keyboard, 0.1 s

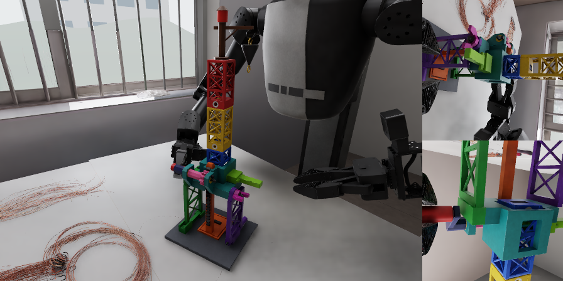R -86 316 580, 1 -21 -98, 14 -97 21, 20. L 200 301 480, -89 31 32, 34 0 94, 30. Camera 479, 0 38 93, 100 -1 0

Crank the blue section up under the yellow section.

R> x10
